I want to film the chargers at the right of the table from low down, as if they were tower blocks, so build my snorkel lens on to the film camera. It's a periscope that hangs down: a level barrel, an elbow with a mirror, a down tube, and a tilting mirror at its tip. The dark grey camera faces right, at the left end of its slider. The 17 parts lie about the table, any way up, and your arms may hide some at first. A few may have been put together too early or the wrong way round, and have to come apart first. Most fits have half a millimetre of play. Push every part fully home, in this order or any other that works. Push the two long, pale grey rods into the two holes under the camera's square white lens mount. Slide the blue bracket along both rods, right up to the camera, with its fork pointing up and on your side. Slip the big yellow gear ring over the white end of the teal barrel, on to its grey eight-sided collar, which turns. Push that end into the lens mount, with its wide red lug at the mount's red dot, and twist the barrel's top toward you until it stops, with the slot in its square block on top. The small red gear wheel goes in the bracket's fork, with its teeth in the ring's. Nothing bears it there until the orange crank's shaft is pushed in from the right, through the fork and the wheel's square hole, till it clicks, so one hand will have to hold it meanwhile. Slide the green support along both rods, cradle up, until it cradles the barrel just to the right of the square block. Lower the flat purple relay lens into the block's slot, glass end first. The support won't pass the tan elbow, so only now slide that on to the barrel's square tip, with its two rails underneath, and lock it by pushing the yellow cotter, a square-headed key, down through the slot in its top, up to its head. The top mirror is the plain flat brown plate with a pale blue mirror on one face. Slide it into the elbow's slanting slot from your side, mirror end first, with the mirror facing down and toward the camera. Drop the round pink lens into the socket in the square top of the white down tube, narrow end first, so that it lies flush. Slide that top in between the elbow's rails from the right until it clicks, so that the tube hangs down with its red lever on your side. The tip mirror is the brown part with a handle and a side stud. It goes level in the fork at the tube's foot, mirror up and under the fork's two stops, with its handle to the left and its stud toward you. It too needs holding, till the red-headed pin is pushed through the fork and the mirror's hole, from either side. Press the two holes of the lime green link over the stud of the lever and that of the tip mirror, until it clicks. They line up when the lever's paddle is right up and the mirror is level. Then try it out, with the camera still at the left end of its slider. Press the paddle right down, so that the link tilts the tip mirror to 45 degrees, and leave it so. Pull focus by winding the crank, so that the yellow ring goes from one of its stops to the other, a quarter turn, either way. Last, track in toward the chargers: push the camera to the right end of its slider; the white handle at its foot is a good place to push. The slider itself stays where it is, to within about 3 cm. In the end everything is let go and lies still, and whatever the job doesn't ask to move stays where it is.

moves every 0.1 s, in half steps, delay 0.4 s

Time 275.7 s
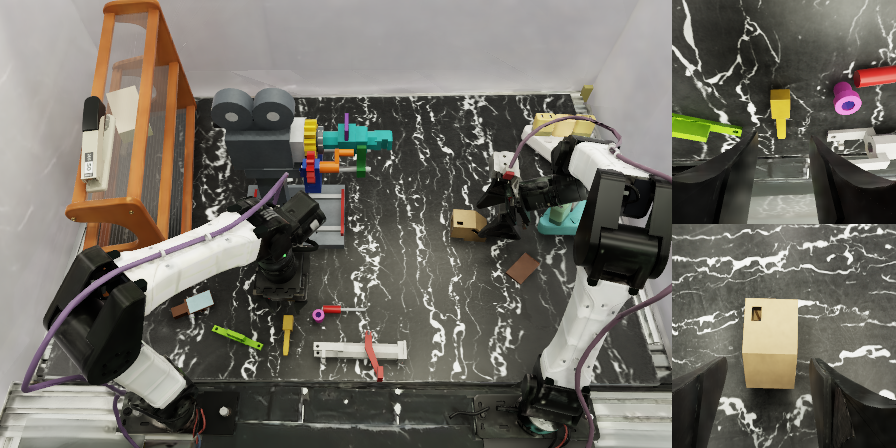C559 R562718385414550509511500599063 L470718338502600510600499497037

R474516501
R470522499
R464524498
R464522500
R466518504
R468516504
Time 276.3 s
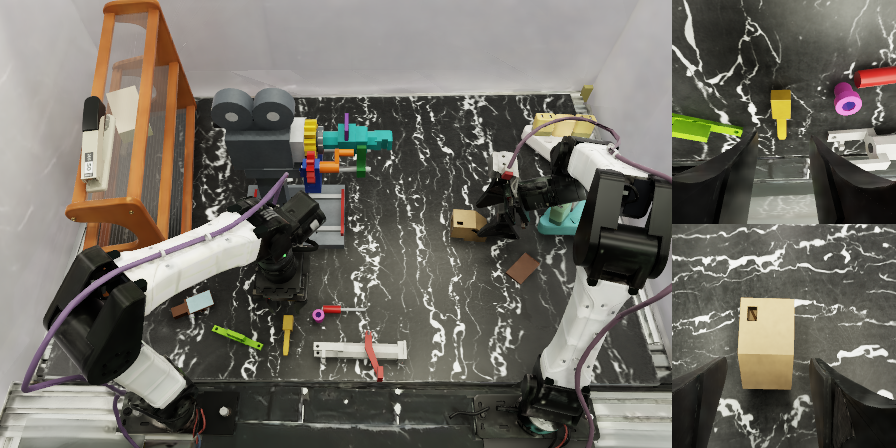C559 R562718385414550510511499599063 L470718338501600510600499497037

R472510503
R474508503
R476506503
R474506501
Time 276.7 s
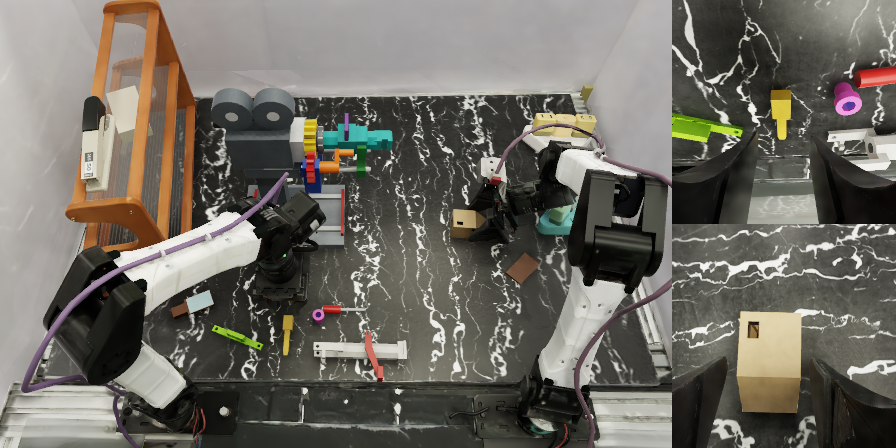C559 R558722385414551509511501599063 L470718338501600510600499497037

R476506499
R476504499
R478504500
R480502500
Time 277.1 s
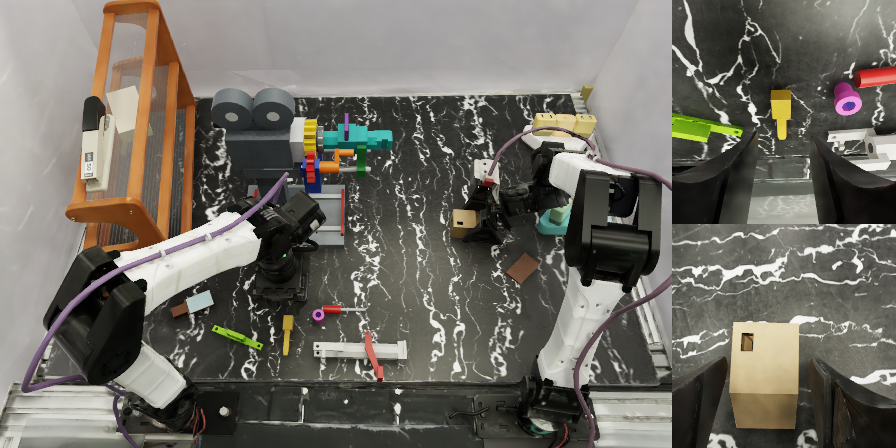C559 R556725386415551509511501599063 L470718338501600510600499497037

R482500498
R486498498
R487498495
R487498493
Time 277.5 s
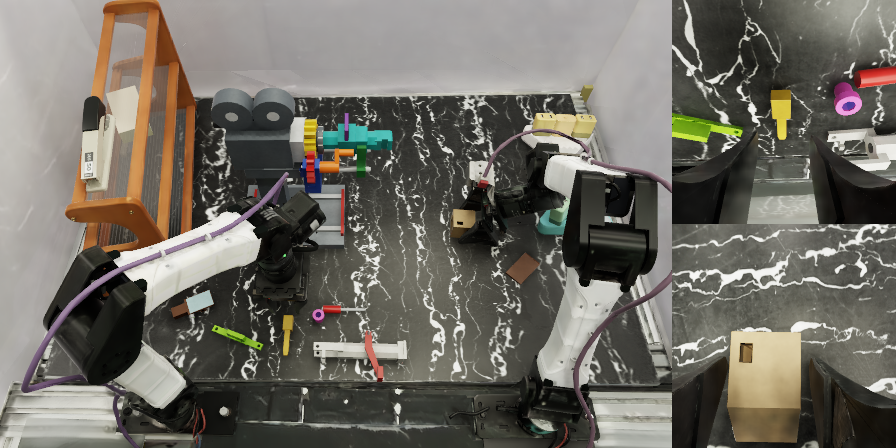C559 R554726386415551509511501599063 L470718338501600510600499497037

R487496495
R490492499
R494488505
R498488504
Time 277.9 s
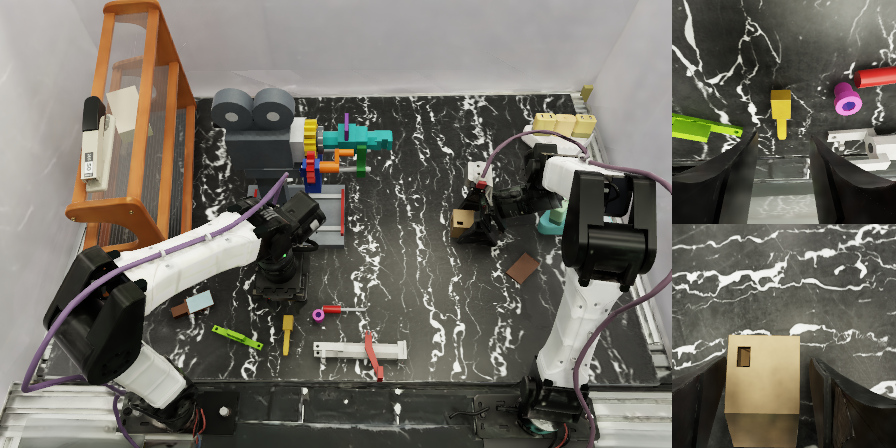C559 R554726386415551510512501599063 L470718338501600510600499497037

R500490502
R502490502
R502494500
hold
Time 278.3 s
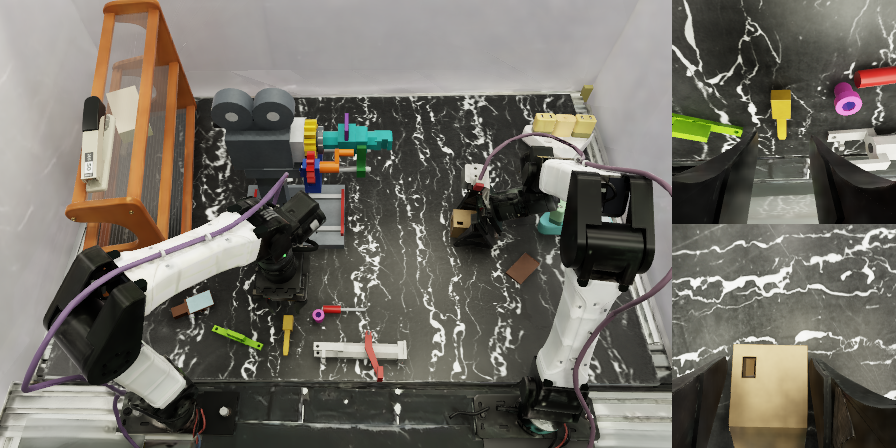C559 R552727385414550509511502599063 L470718338501600510600499497037

hold
hold
hold
R502502498500500500460
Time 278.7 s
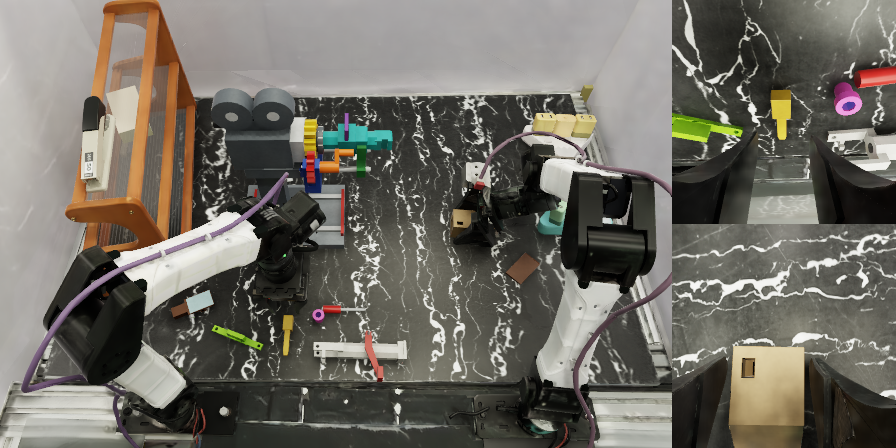C559 R552726385414550510511500599063 L470718338501600510600499497037

R502502500500500500460
R502500500500500500460
R502500500500500498460
R500500502500500498460
R500500502500500498460
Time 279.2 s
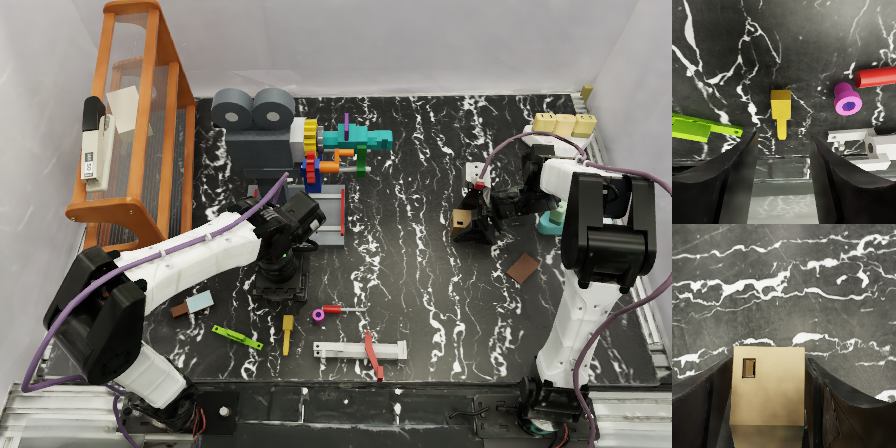C559 R552726385414550510511500599047 L470718338501600510600499497037

hold
hold
hold
hold
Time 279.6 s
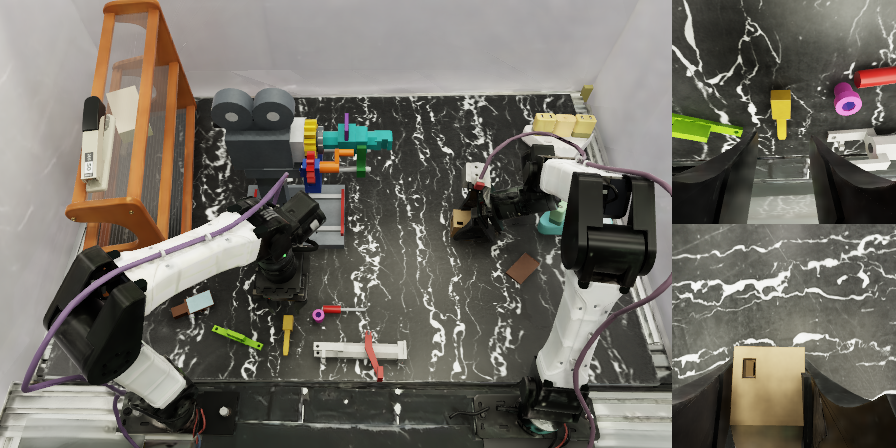C559 R552726385414550510511500599042 L470718338502600510600499497037

L500510498500500500505
L502522496500502500505
L502534496
L504536498
L506536499
L508532501
L508522501
L510518501
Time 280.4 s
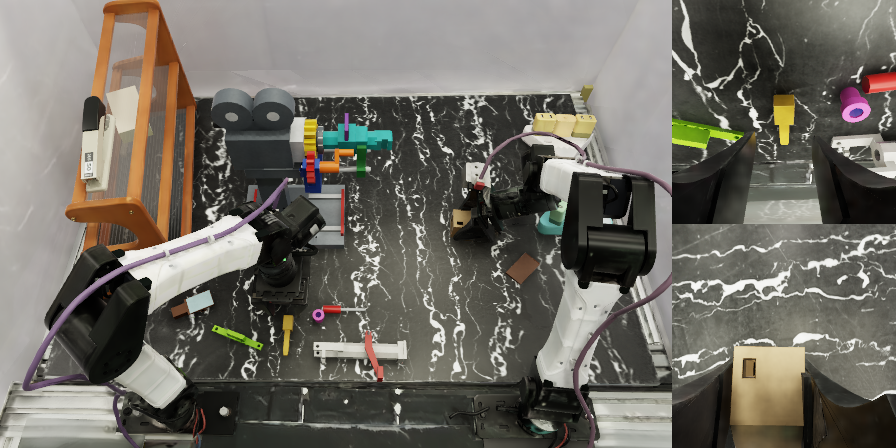C559 R552726385414550510511500599042 L469721337501600509600500497041

L510516501
L508518499
L506518499
L506516499
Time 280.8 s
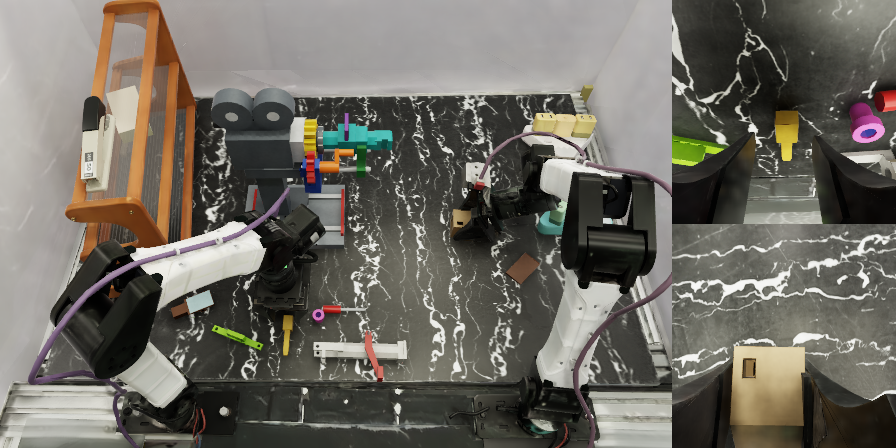C559 R552726385414550510511500599042 L469726337501600509600500497041

L508516499
L506510499
L506506497
L506500499
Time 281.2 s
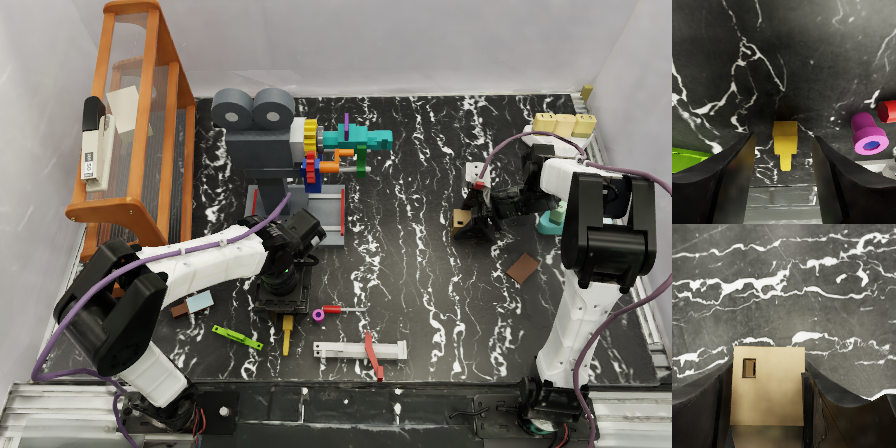C559 R552726385414550510512500599042 L469729337501600509600499497041

L506500497
L504500498
L504500498
L504500498
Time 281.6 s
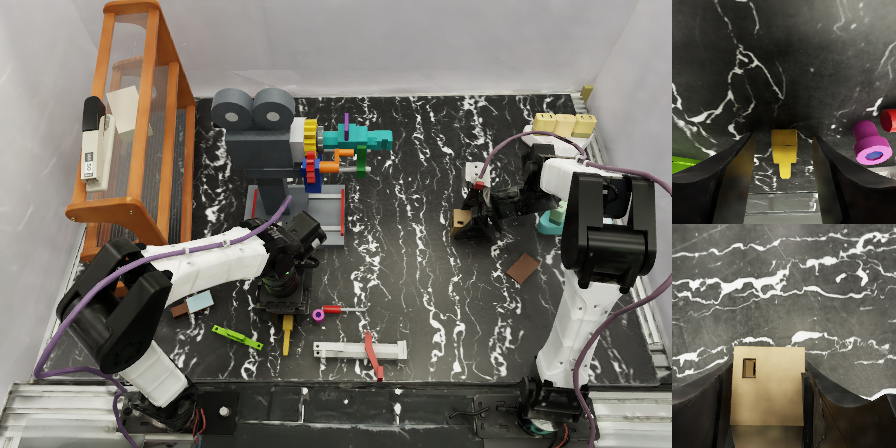C559 R552726385414551510512500599042 L469730337501600510600499497041

hold
hold
hold
hold
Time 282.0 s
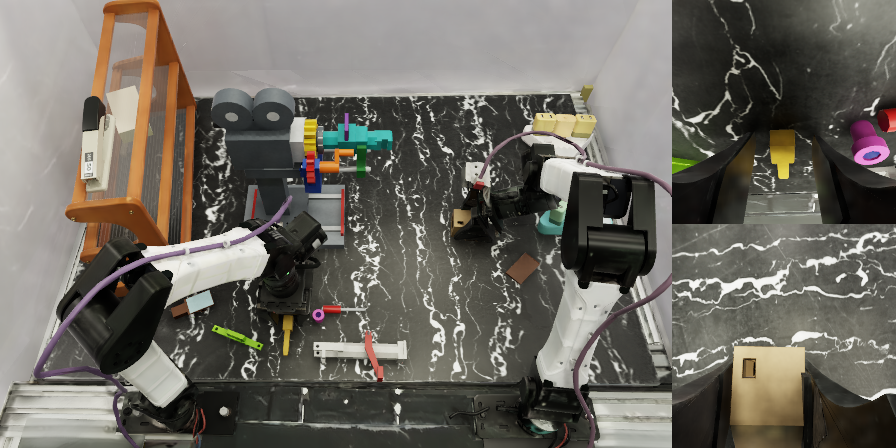C559 R552726385414551510512500599042 L470731337502600510600499496041

L500500500502502500460
L500500500502502500460
L500500500500502500473
L498498500500500500484
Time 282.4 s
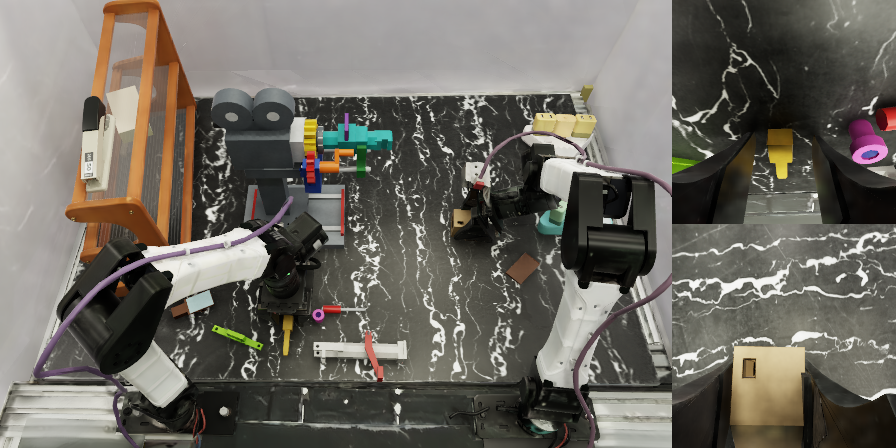C559 R552726385414551510512500599042 L470731337502600510600499496041

L498498500500500500484
L498500500500502500484
hold
hold
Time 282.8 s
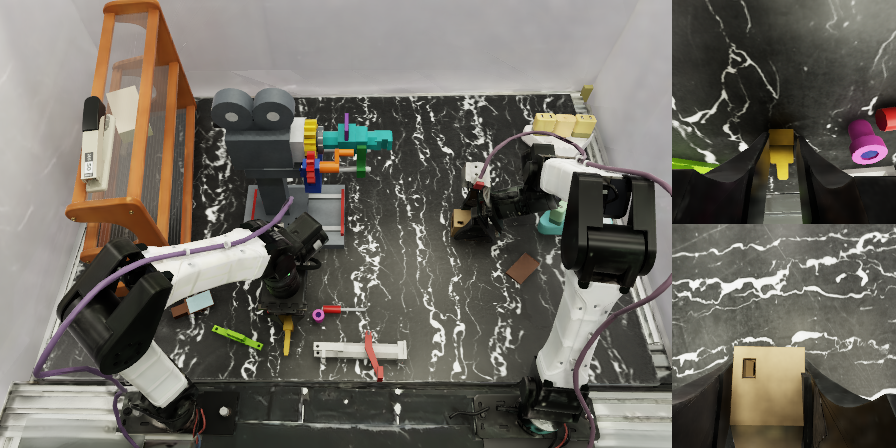C559 R552726385414551510512500599042 L470731337502599510600499496018

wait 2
R494484501 L500484500
R488468501 L500470502
R472430505500498500490 L500440502
R459398509 L502410504
R455388509498498502490 L507414509
R456396503494498503490 L507436507506500495490
R461414496488500503490 L498466498
R475448491484502502490 L496480496
R473450491486500502490 L500482500
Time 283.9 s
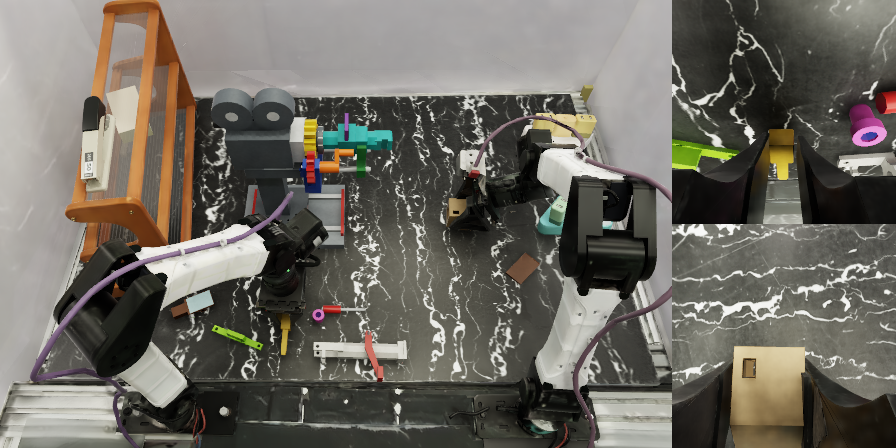C559 R548716388414551510509497600042 L470725337501600509600500496018

R469440495488500501490 L502482504
R462424500492500503490 L505482506
R470442499494500503490 L507484507
R468446498492500501490 L507488505
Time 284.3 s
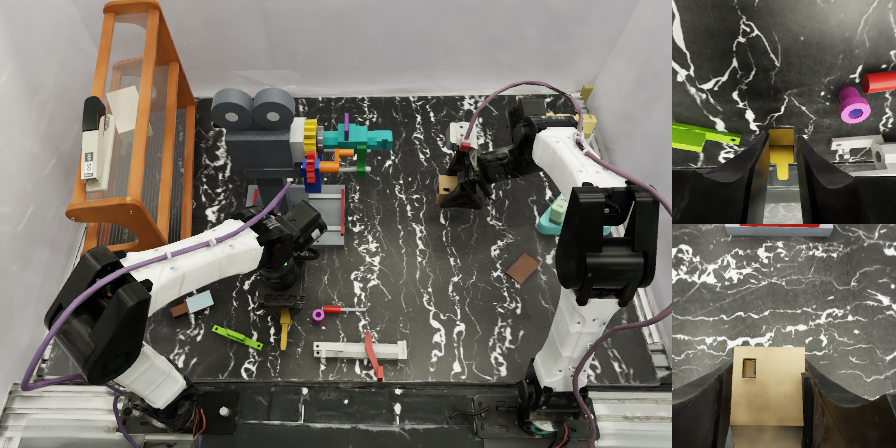C559 R542702389414550508507497600042 L470721337501600510600499496018

R466442498490500501490 L504494504
R458428505492500501490
R466450504492500503490
R470470503488500501490
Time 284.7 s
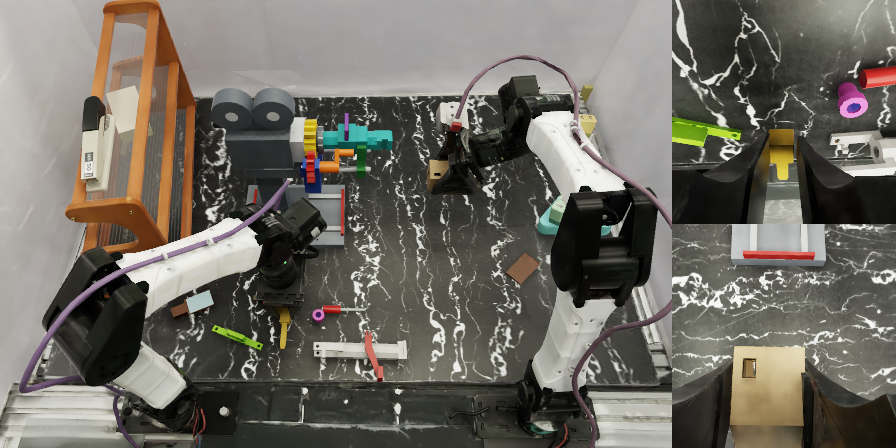C559 R536692391414550506506497600042 L470720337502599510600499496018

R476488505484500500490
R473486509484500500490
R473492511486500500490
R479506508484502500490
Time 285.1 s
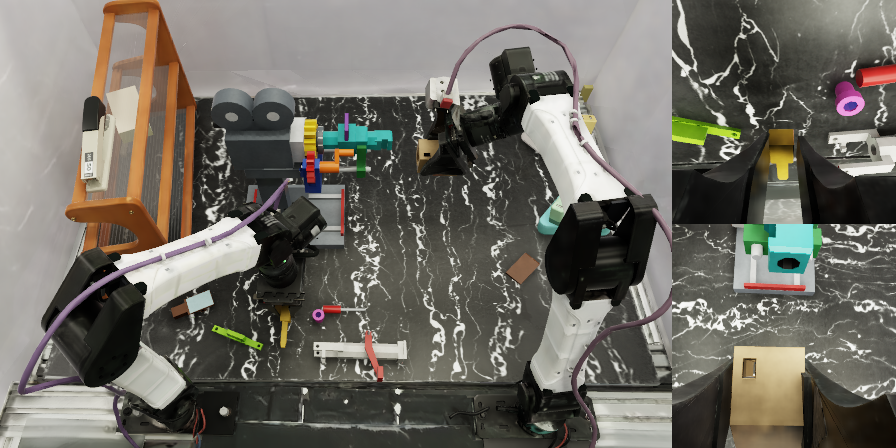C559 R530678391413549506504494600042 L470719337502599511600499496018

R485514510484502498490
R487518513486502498490
R488518515488502497490
R487522513488500497490
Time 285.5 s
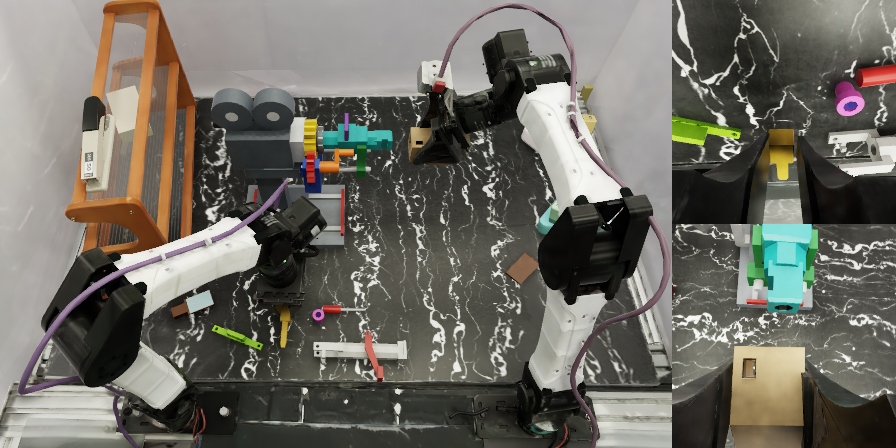C559 R526671392412548505503494600042 L470719337502599511600498496018

R487520513490500499490
R488520515490500499490
R490524515490502499490
R494526515490502499490
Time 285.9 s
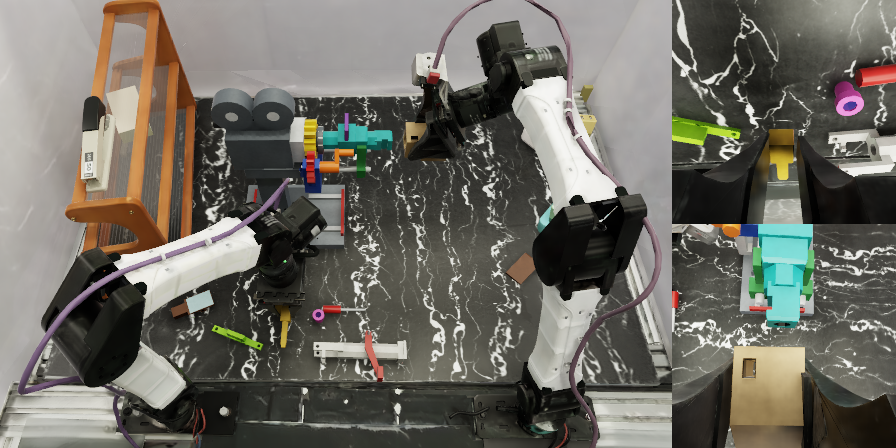C559 R523668392412548504503496600042 L470719337502599511600498496018

R496530515490502497490
R498530514492502499490
R498530516492502499490
R498532516492502499490
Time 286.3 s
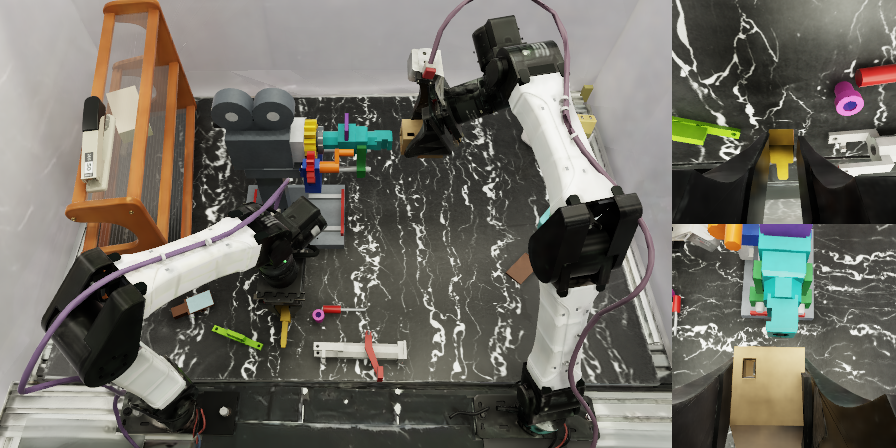C559 R522666392412548503502497600042 L470719337502599511600498496018

R498530514494500499490
R497522512
R499510508
R500498504
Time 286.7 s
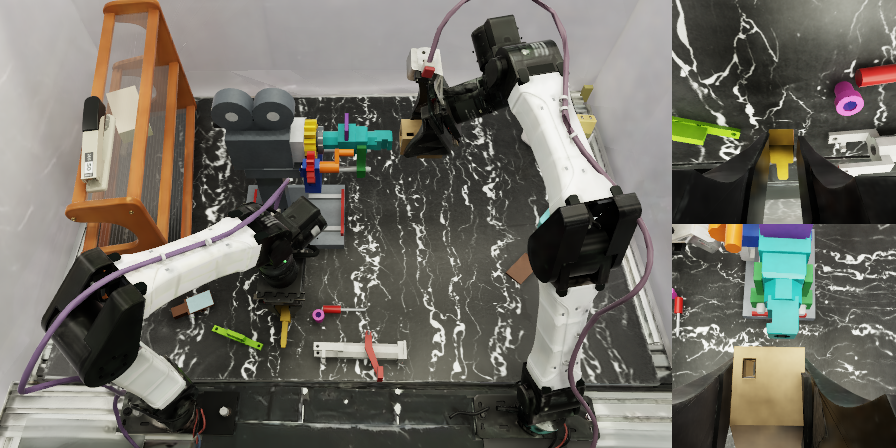C559 R522667392412548503502498600042 L470719337502599511600498496018

R500494502
R500494500
R500494500
R500494498
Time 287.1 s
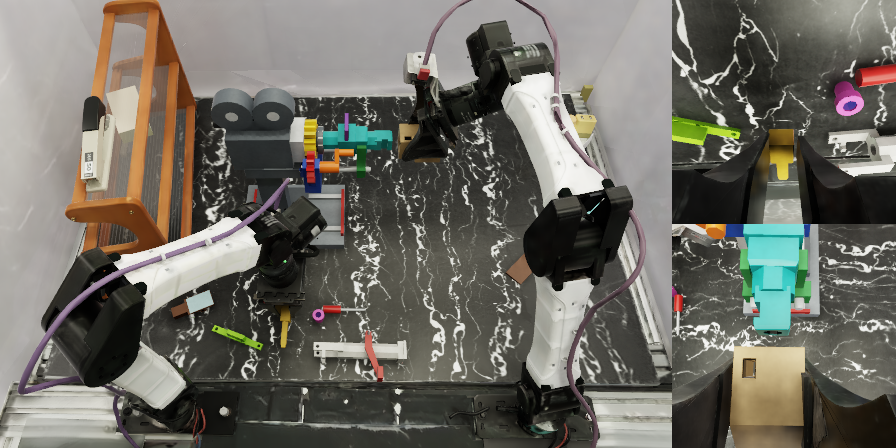C559 R521671393413549501503502600042 L470719337502599511600498496018

R500494498
R500496498
R500496498
R500494498
R500496498
R502496498
R502496498
R502496498
R500496498
R500496498
R500496498
R500496498
R494496499
R488496497
R484496498
R482496498
R490498499
R496498500
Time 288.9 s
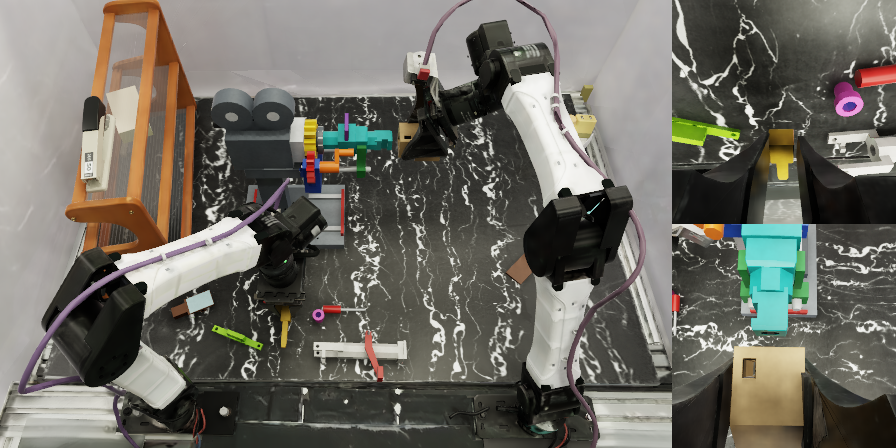C559 R521671394413549502502501600042 L470719337502599511600498496018

R502498500496504500490
R502500498496504500490
R502500498496504500490
R498500498498502500490
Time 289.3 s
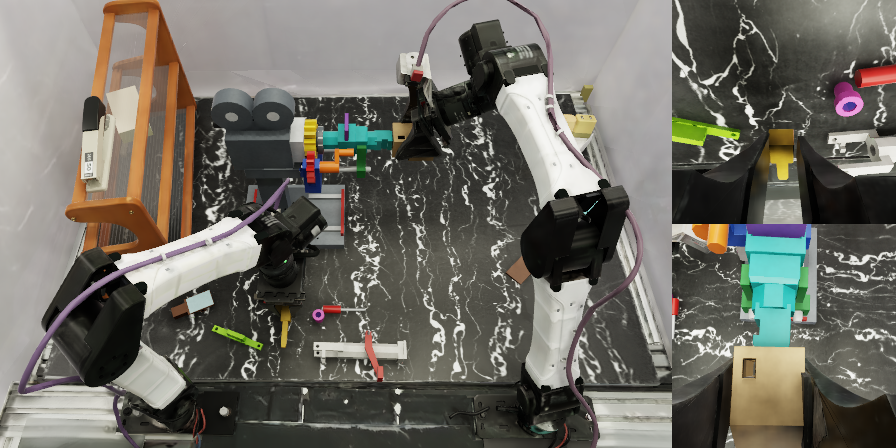C559 R518670394412548501501499600042 L470719337502599511600498496018

R494498499500498500490
R490498499
R488498499502496500490
R488498499
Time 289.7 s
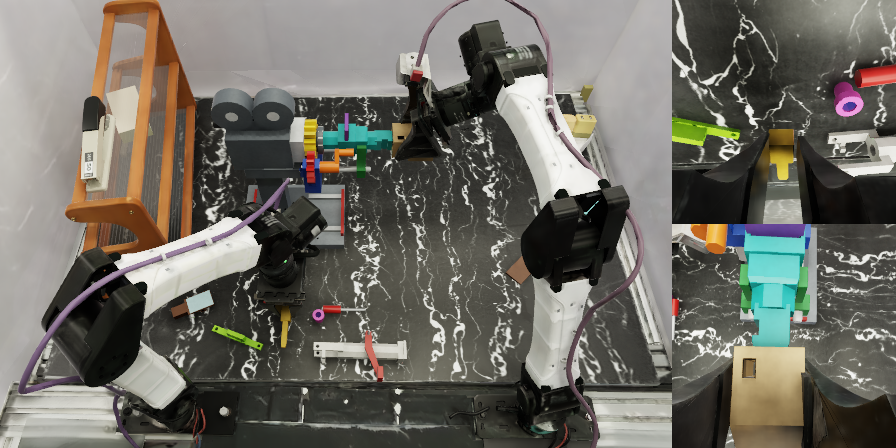C559 R518671394412548501501500600042 L470719337502599511600498496018

R488498501504496500490
R484498502502500502490
R480496500498502502490
R476496499
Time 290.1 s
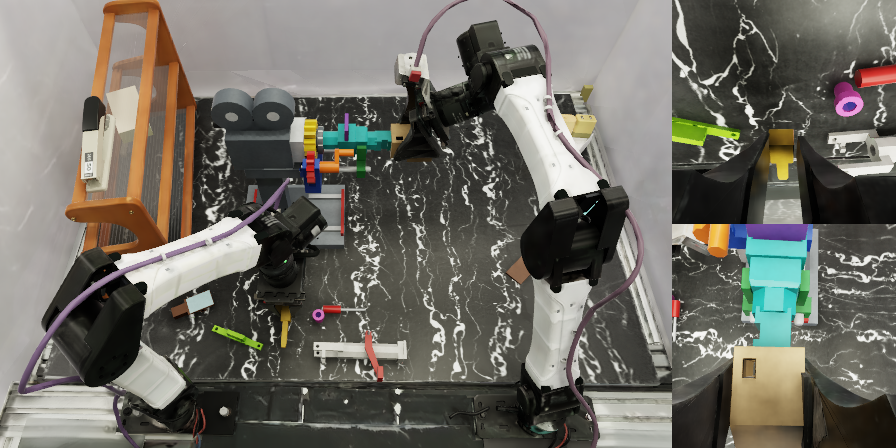C559 R518671393412548501501500600042 L470719337502599511600498496018

R479496496494504501490
R481494496
R481494496498502502490
R481494496
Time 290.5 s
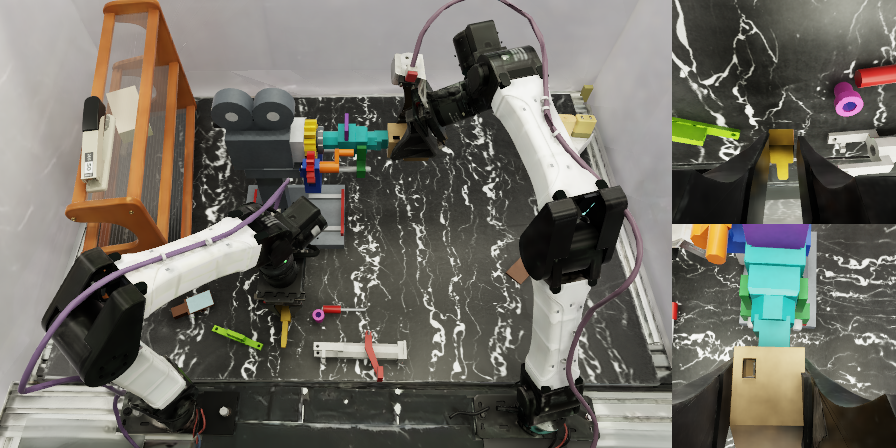C559 R516670394412548501501499600042 L470719337502599511600498496018

R483494496
R483492494500498502490
R481492494
R477492493500496504490
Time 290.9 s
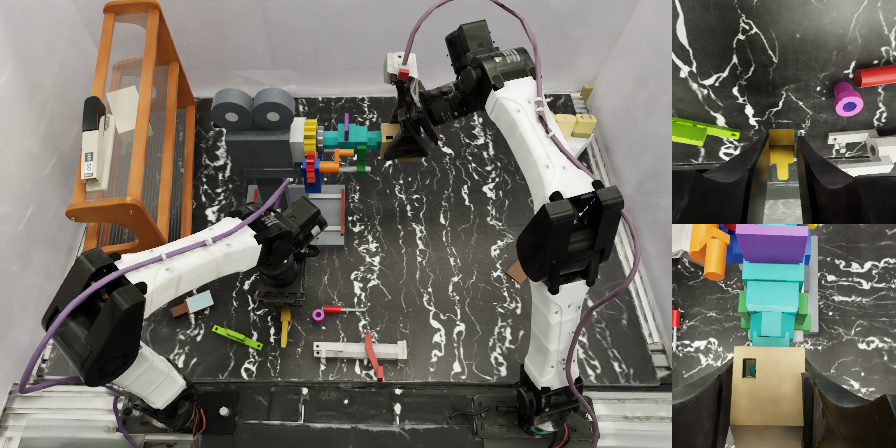C559 R513670393412548501502501600042 L470719337502599511600498496018

R479490492
R479490492500496504490
R481490492501496506490
R481490492501494506490
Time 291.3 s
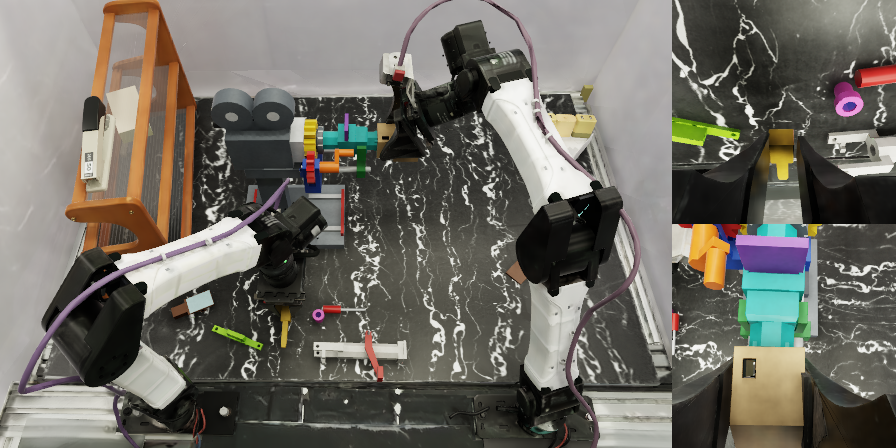C559 R512670393412548502502500600042 L470719337502599511600498496018

R481490490501494506490
R481490490501494506490
R481490490501494506490
R481490492501494506490
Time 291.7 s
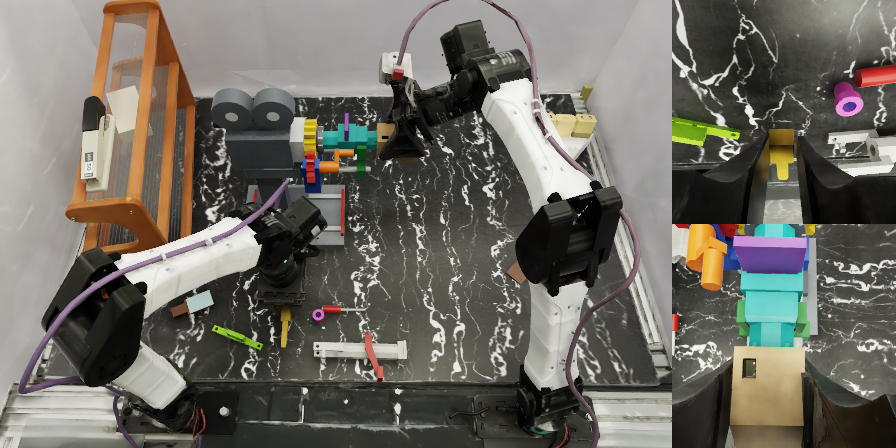C559 R512670394412548502503501600042 L470719337502599511600498496018

R483490492501494506490
R487494493502496504490
R494496497502498502490
R494496497
R487494493
R483492492502494504490
R483492492503494506490
R479490490503492508490
R472488487503490510490
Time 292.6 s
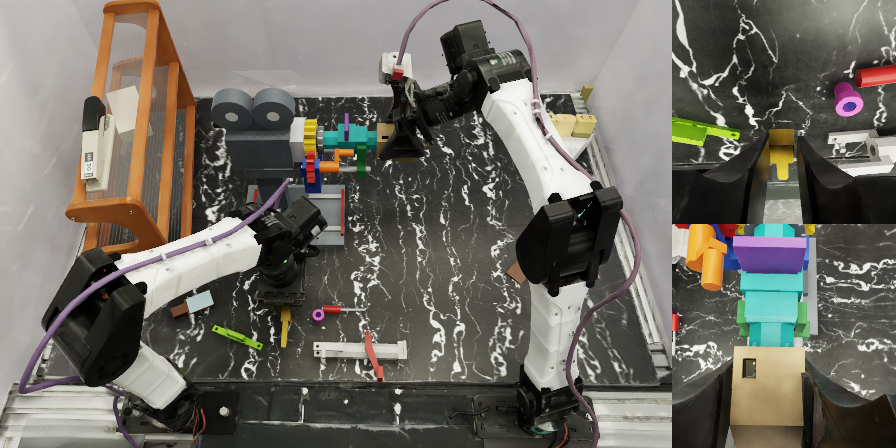C559 R512670394412548502503501600042 L470719337502599511600498496018

R475488489501490510490
R475488489501490510490
R475488489501490510490
R475486489501490510490
R475486489501490510490
R475486489501490510490
R475486489501490510490
R475486489501490510490
R475486489501490510490
R475486489501490510490
R481490490501494506526 L510474501510498499490
R489492493500496504526 L522446502520496496490
R496496496498500502525 L534418502527494493490
R510500503 L522426502523492493490
R526504513496508498500 L519424506523488493490
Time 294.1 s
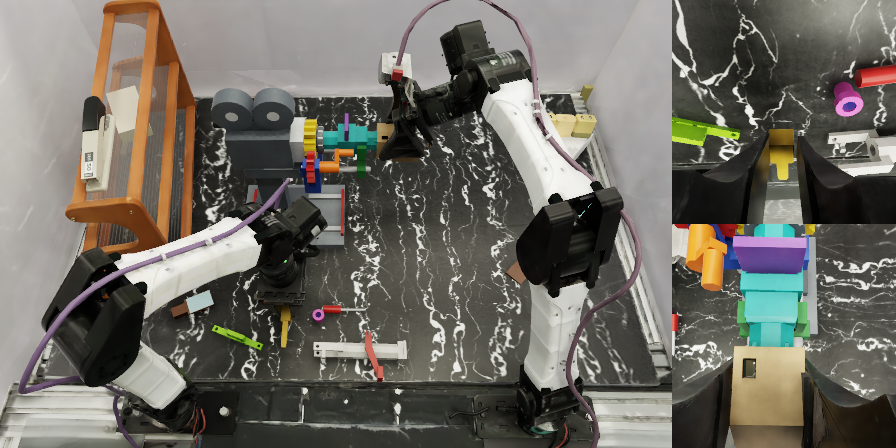C559 R512670394413548503504501600042 L470719337502599511600498496018

R532510515496510496500 L517428506522486498490
R536512516495510494500 L525418505526486497490
R536512516495510494500 L519434506522488496490
R542506515495510494500 L515434510520486496490
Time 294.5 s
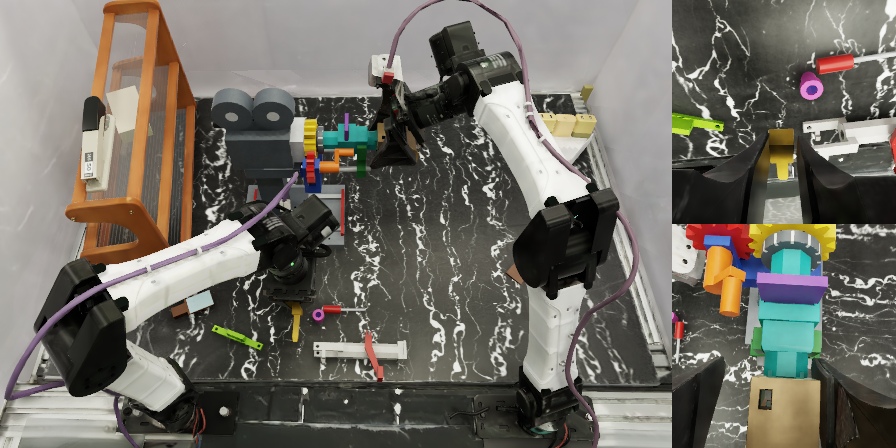C559 R507669391412547500499500600067 L477710338506597522600495494018

R546500515495510494500 L514432515520484496490
R552494512495508494500 L526416517525486493490
R562482511498508496500 L537414522527486493490
R569480508495506494500 L533422526526486495490
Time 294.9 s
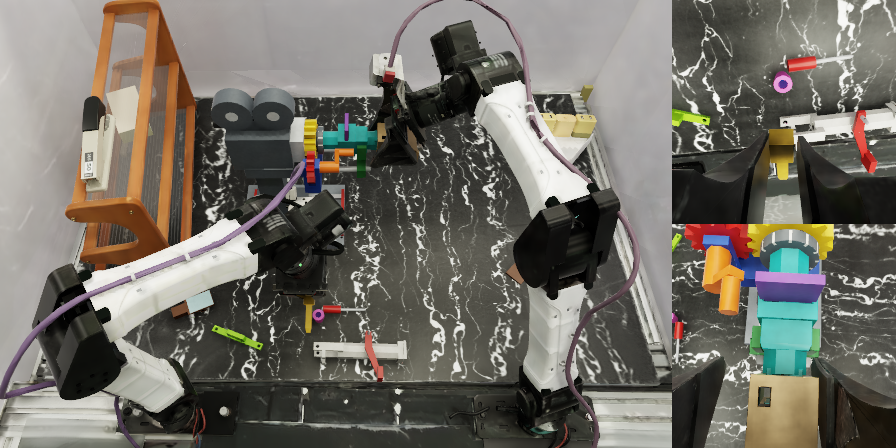C559 R508669392412547500500500600067 L482700338509594532600492496018

R575482506493506495500 L532428531524486497490
R561500505489504495500 L515454524518488500490
R553528504485502496500 L515450526520488500490
R545550507483502496500 L519446530522488500490
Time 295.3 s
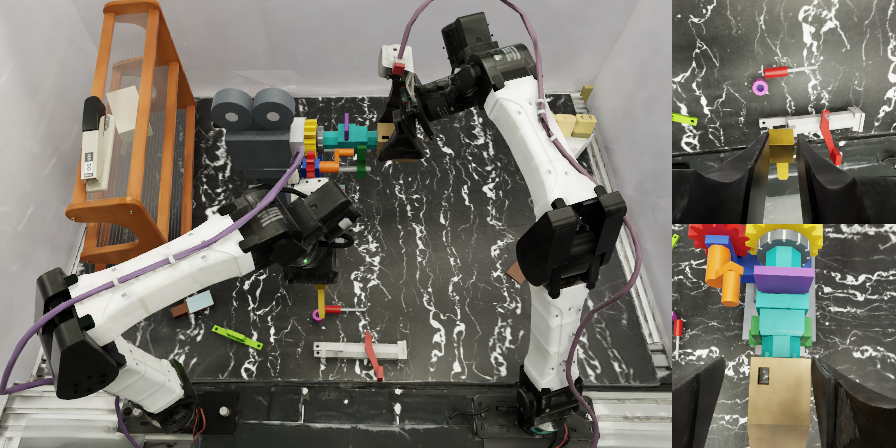C559 R512664392412547503502498600067 L489687341513589543599486498018

R548550511485504496500 L533430539526488497490
R542548513488504497500 L524446532522490498490
R546538511490506497500 L518448534522490498490
R547530507494506499500 L514446539526490499490
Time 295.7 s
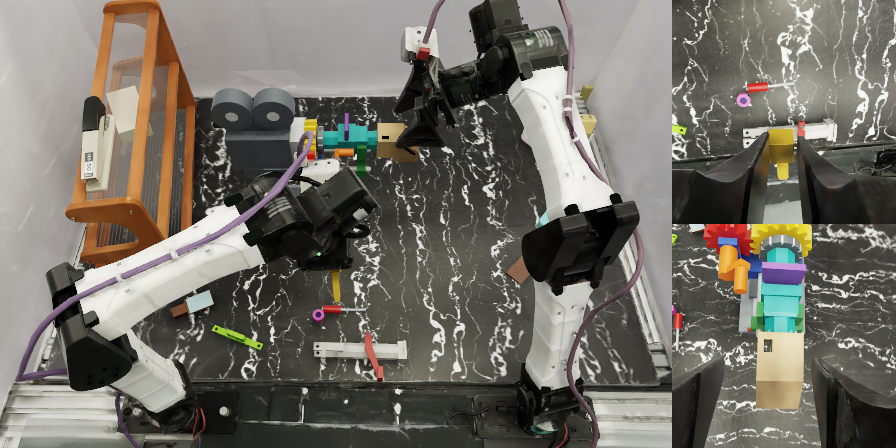C559 R518656391411546506503493600067 L494679344514585551599484500018

R551520504498506500500 L526430549532490498490
R545512503 L521446540526492499490
R549504503506506501500 L517446544528492501490
R550504500510506501500 L514446549531492505490
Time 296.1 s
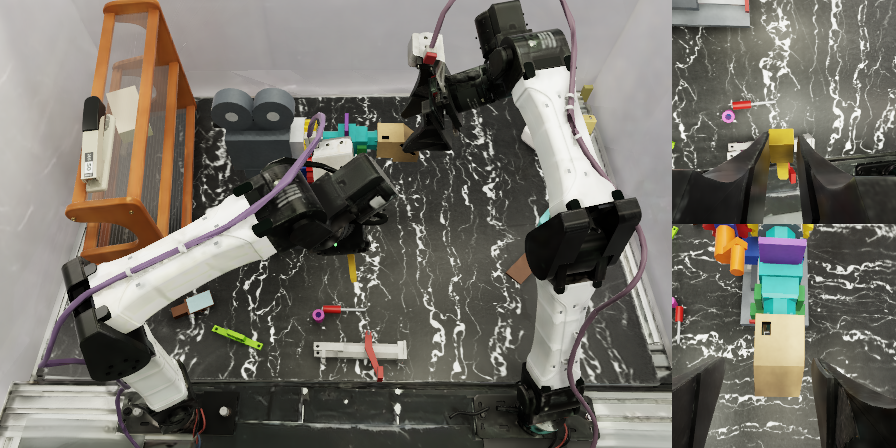C559 R521660392412546505504496600067 L500670348515579560598481500018

R556508498510508501500 L520436556537494504490
R562510493516508500500 L524432566543494505490
R565514489520508502500 L522430572547494507490
R557516492518506500500 L517438564543494505490
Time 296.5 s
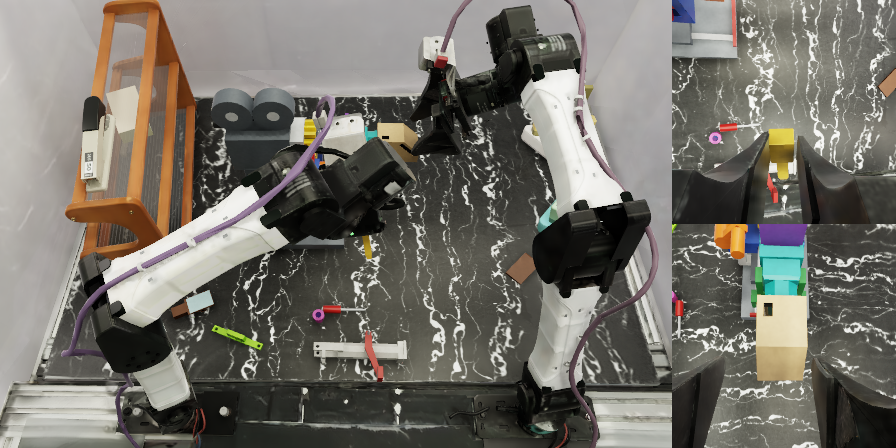C559 R524661391412546507505495600067 L504663353515572568598478501018

R554522482528500499500 L518436572549494505490
R551528472536496496500 L515432581553494506490
R539540455537486490500 L516434589557492508490
R529532454541480485500 L512446591555490510490
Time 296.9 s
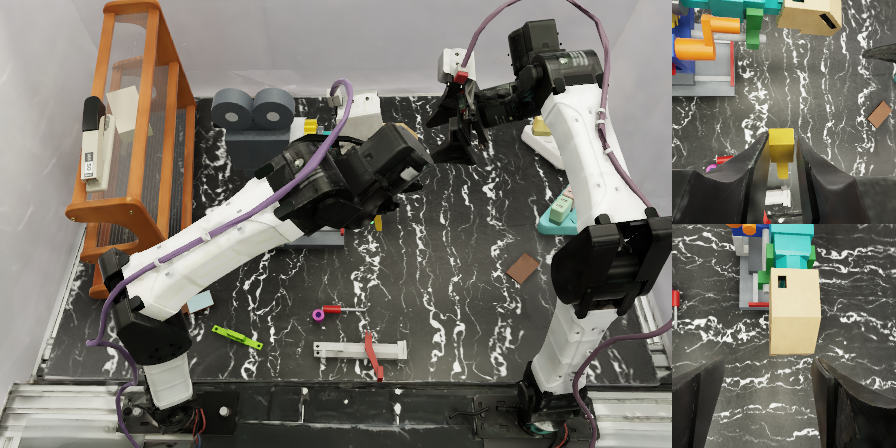C559 R531661387412545512508489599067 L509654362513559580598481498018

R508520465536474480500 L507456584551490510490
R495526470527472473500 L501456578549488509490
R498532482511480475500 L495454567543490505490
R509536491502490478500 L490452557538490502490
